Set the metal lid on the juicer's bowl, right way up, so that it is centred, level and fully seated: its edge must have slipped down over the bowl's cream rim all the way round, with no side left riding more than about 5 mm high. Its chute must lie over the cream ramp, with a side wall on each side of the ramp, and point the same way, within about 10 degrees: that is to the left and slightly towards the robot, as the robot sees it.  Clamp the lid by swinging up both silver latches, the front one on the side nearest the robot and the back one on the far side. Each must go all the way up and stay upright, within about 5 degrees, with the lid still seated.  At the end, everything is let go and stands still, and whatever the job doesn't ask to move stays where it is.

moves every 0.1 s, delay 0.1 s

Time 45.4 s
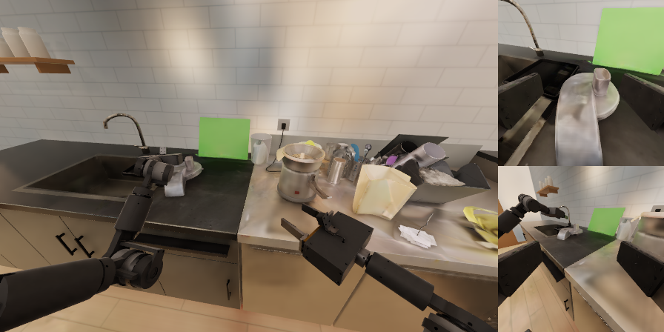C528 R532583339438509578578500562086e624618249 L401587441483533593598500518087e416604315 E511528

B518494498
B518494498
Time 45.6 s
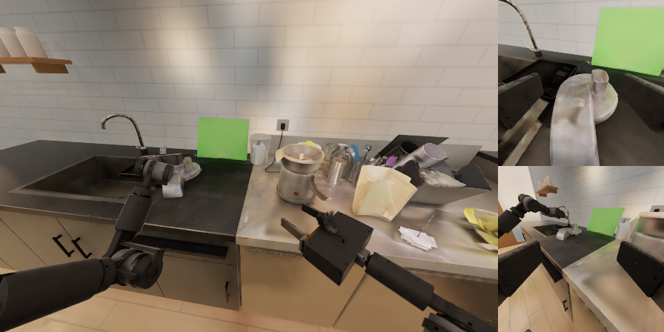C528 R532583339438509578578500562086e624618249 L401587441483533593598500518087e416604315 E511528

B518495498
B519495498
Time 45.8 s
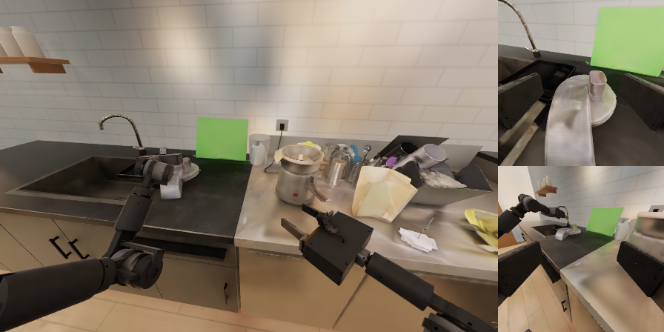C528 R532583339438509578578500562086e624618249 L401587441483533593598500518087e416604315 E511528

B519495498
B519494498
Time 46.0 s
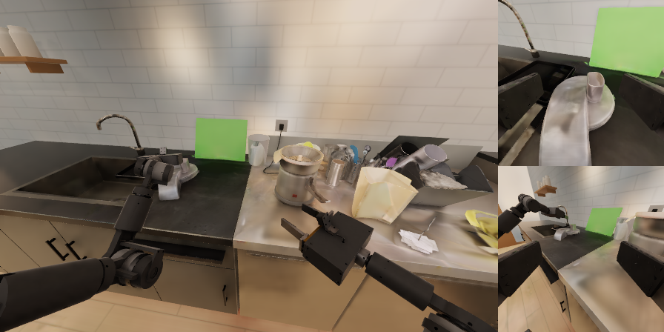C528 R532583339438509578578500562086e624618249 L401587441483533593598500518087e416604315 E511528

B519494498
B519494498
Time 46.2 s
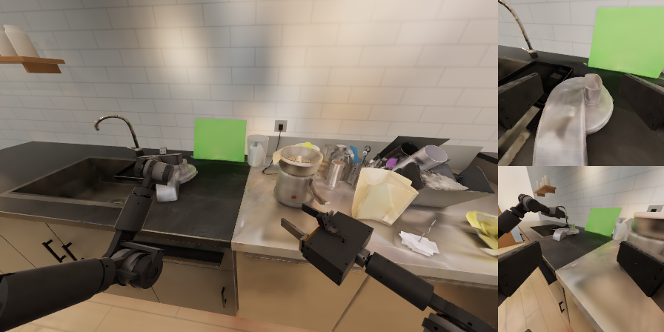C528 R532583339438509578578500562086e624618249 L401587441483533593598500518087e416604315 E511528

B519494498
B519495498
